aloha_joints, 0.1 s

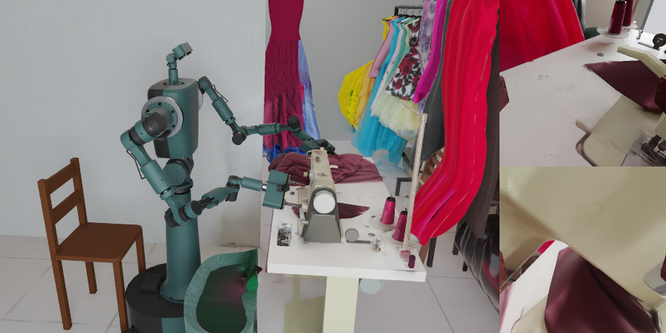R joints 124 -83 15 81 -44 -69 -45, 553 -171 111, 98 0 -21, -15 -71 -69, 85. L joints -124 -90 102 -67 -66 48 56, 700 202 150, 60 -76 -26, -77 -64 9, 85. Camera 523 -1837 840, -10 93 -34, 99 11 0
[-2.158, -1.563, 1.775, -1.167, -1.153, 0.830, 0.979, 0.99, 2.162, -1.456, 0.260, 1.417, -0.776, -1.197, -0.793, 0.99]

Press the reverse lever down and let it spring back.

[-2.229, -1.603, 1.795, -1.076, -1.141, 0.802, 0.982, 1.00, 2.108, -1.439, 0.251, 1.529, -0.811, -1.273, -0.831, 1.00]
